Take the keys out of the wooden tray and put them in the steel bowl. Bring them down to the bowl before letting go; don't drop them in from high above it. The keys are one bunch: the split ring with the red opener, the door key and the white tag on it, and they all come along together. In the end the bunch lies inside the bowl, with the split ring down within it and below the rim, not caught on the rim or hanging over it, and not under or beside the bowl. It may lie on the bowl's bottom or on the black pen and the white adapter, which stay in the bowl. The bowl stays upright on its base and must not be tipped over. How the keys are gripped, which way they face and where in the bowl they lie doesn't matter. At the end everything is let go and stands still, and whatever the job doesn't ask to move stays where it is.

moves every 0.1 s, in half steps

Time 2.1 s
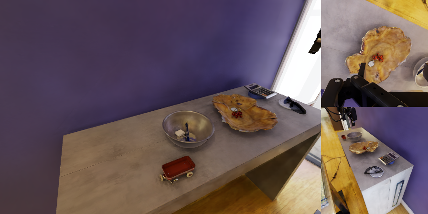C532 R634542391472595490436473428087e706438299

R492508504502500496460
R482516509502498494460
R459538522504498490460
R435558534505496486460
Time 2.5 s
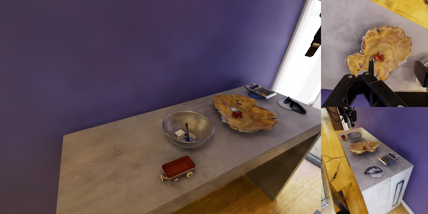C532 R632544392474596491436476427060e704437302

R406588552507496482468
R384608564505496478478
R373626573505496478487
R367640579503496476500
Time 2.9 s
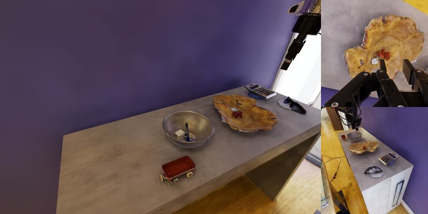C532 R618558398482598495436485424033e689434317

R371652579503498478500
R375658579503498478500
R395650570505496478500
R412638561505496480500
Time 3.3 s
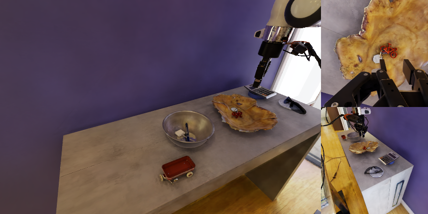C532 R603579405492600497437493423033e667438337

R436606548507496482500
R453576540507498486500
R469540531506500490500
R481516525504500494500
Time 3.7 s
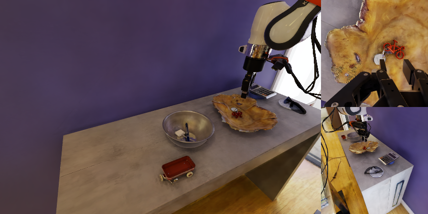C532 R596591408499600499438498422033e655445346

R489502522
R495496518
R499496516
R499498514
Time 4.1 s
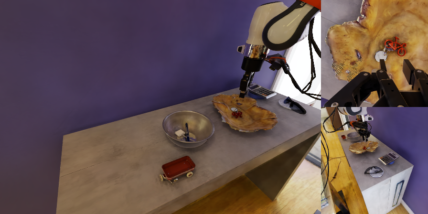C532 R596591410499600500438499422033e654446347

R498500510
R498502504
hold
hold
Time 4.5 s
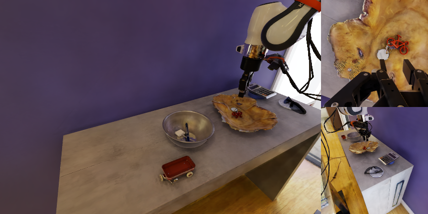C532 R595591411500600500438500422033e654446347

hold
hold
hold
hold
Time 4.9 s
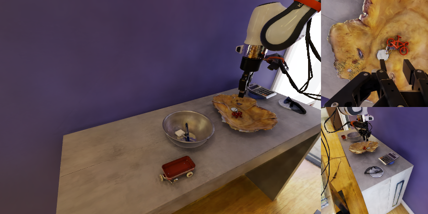C532 R595591411500600500438500422033e653447348

hold
R502512500
R504526498500502500500
R506562498
R504594500502504502500
R500602504
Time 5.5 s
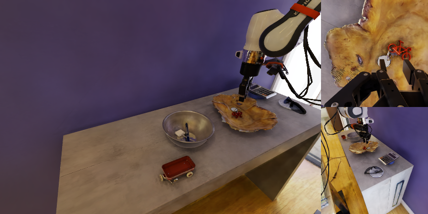C532 R597598410502600499437501422033e650449350

R496600504502504504500
R492578504502504506500
R486554507502504506500
R484530507500504508500
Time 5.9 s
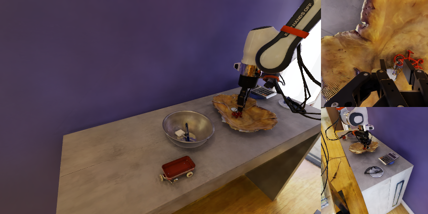C532 R598610410504600500437502422033e645455355

R482514505500504508500
R484506505500504508468
R484504503500504508468
R486502501500504508471
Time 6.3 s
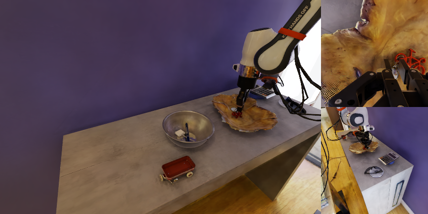C532 R598610411504600500437502422020e644456355

R488502498500504508481
R490502500500502508490
R496500500
R502490500
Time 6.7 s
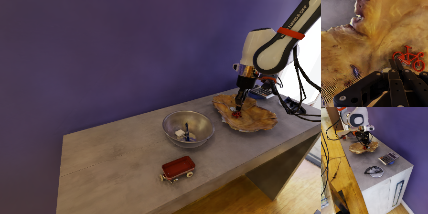C532 R596610411500600500435500424005e644456356

R504478498
R504446496
R504414496
R502364492
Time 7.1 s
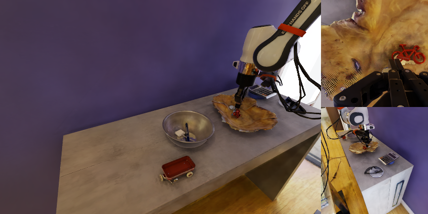C532 R594606412499600501435500424005e646454354

R503328482
R491330466
R478346453
R480394447500498492496
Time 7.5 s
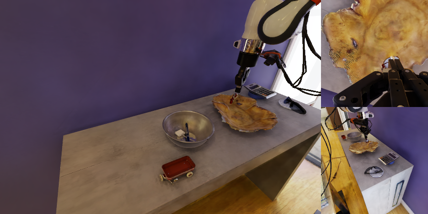C532 R589584410496600500436497423005e654445346

R484436451500498492496
R501468466502500492496
R513486479502500492496
R522490489502500490496
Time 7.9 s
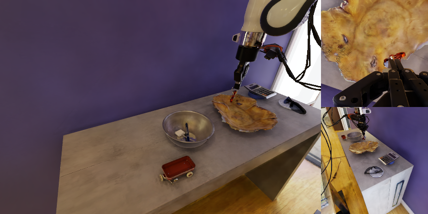C532 R585579407496600500436498423005e656443342

R524490491500500492496
R524490491500500492496
R522490491500500492496
R520490493502500494496
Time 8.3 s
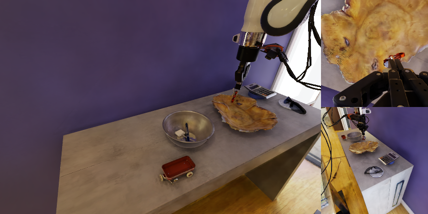C532 R586580406498600499436498423005e656443342

R514488493
R508492494
R504494494
R502498496
